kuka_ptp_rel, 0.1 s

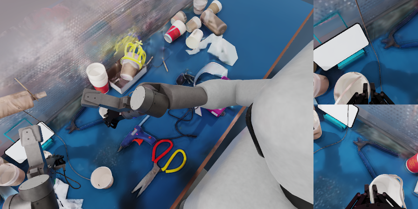R joints 35 14 -55 -103 69 67 -51, 457 55 107, 57 32 -76, 60 -79 12, 6. L joints -16 57 29 -112 -58 54 12, 488 271 82, 63 -18 -76, -42 -90 -14, 5. Camera 114 158 765, 33 -36 -87, -72 -69 1

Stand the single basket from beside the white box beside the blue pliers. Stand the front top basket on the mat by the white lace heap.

R: PTP_REL {A1 1.91, A2 -3.88, A3 -1.89, A4 4.41, A5 -0.33, A6 -0.92, A7 0.19}
R: GRIP(3.0)
L: PTP_REL {A1 -0.56, A2 0.78, A3 1.07, A4 -0.08, A5 -1.21, A6 -0.85, A7 0.67}
L: GRIP(21.7)
